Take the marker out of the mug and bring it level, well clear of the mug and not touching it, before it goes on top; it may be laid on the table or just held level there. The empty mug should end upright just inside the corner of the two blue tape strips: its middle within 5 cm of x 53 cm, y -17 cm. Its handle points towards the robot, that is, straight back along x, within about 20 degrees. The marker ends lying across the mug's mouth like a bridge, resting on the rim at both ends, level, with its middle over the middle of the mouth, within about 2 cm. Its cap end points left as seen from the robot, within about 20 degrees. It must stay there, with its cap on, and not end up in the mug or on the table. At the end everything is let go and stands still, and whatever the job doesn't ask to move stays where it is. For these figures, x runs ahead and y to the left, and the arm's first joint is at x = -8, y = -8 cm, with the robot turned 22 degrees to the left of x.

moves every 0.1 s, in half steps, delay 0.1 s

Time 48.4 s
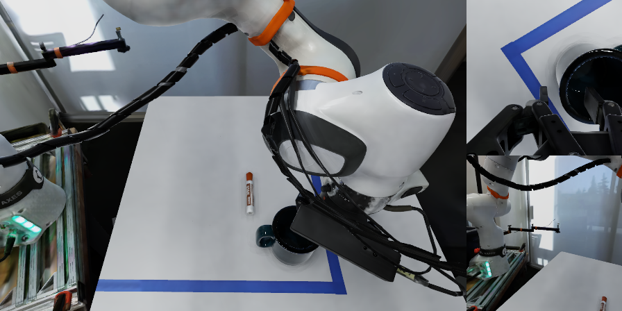C551 R546630303500600500415500553044e442512333

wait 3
R485502521500492500500
R466502545500484500500
R466500545500484500500
R457496560501478498500
R449494565500474496500
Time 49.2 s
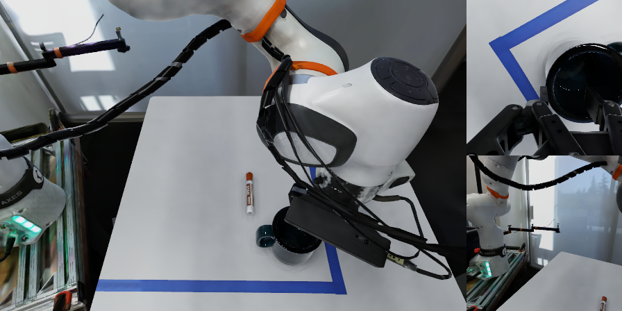C551 R542631309497600499413498549044e440510335

R439494573500470496500
R451494554503474495500
R449494558503474495500
R446496559503472495500
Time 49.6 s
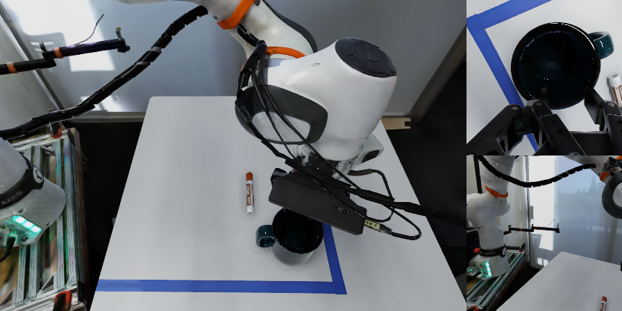C551 R535631318497600499408498539044e435506337

R439498566503468495500
R452498553503474495500
R451500557503474495500
R449502558503472495500
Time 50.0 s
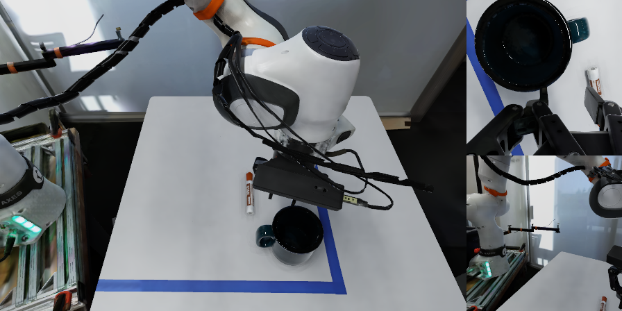C551 R528632327498600499404498529044e430502338

R446506563503470495500
R455504552503476495500
R461504544501478494500
R468506537500480496500
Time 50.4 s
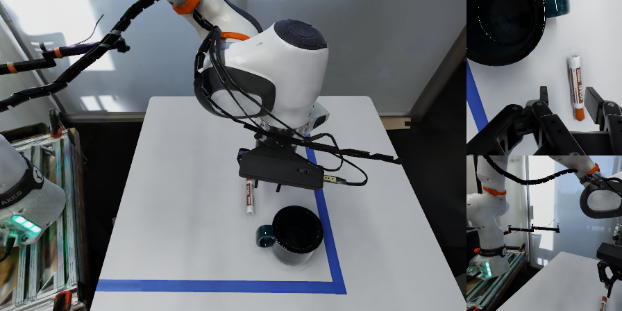C551 R521634335498600499402498519044e426500339

R471508532500480496500
R475508529502482497500
R481506524503484495500
R486502520503486495500
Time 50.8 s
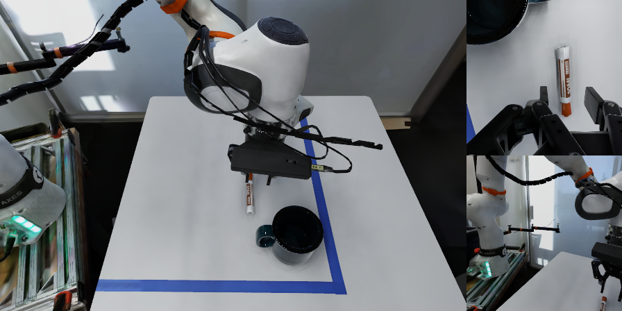C551 R517636340497600499401497513044e425499339

R488500516503488495500
R490500517503488495500
R490500517503488495500
R490500517501488494500
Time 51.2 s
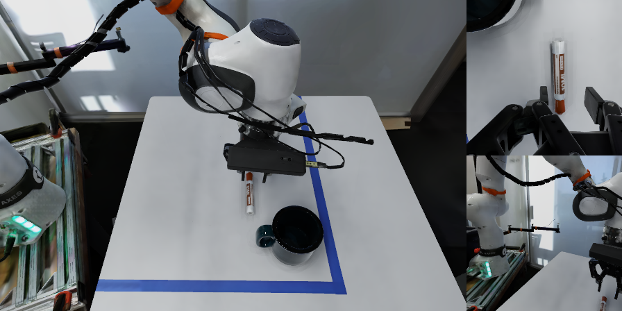C551 R515638342498600499400498510044e424499340

R494498513500490496500
R498496508502492497500
R500494504502494497500
R501494503503494495500
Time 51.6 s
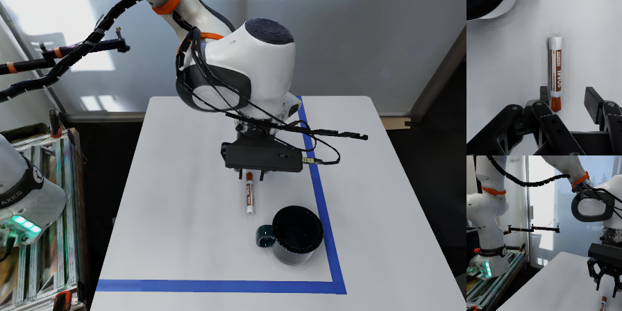C551 R514638343498600499400498508044e424499340

R501494503503494495500
R501494503503494495500
R501494503
R501496503
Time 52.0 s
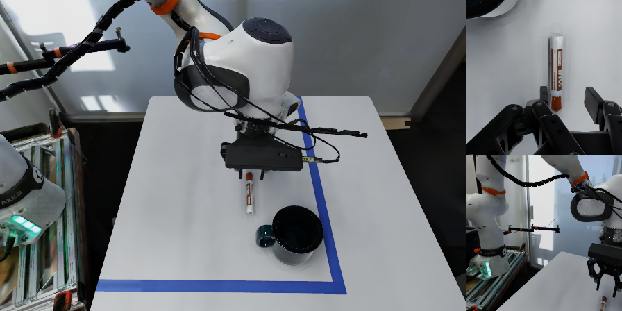C551 R514638344499600499400499506044e423498340

R500498500
hold
hold
hold
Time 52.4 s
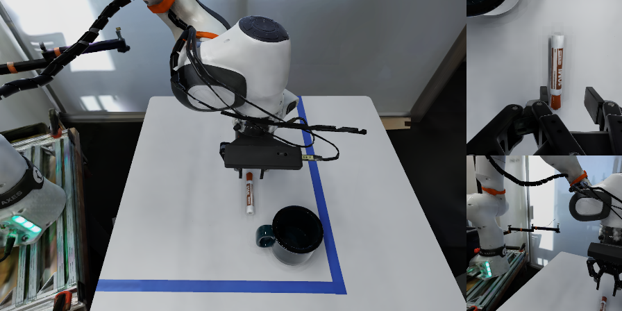C551 R514637343500600500400500505044e422498339

hold
R502500504
hold
hold
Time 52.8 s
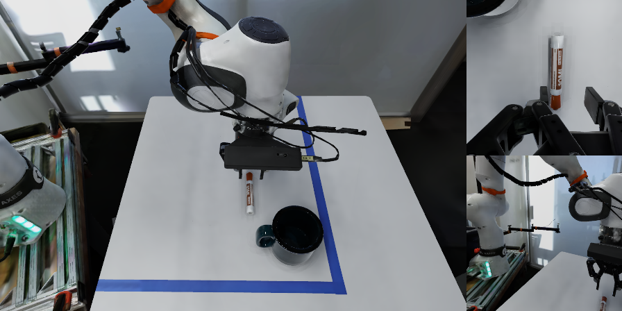C551 R514637344500600500400500505044e422498339

hold
hold
R503530502
R505560503499496502500
R505588503
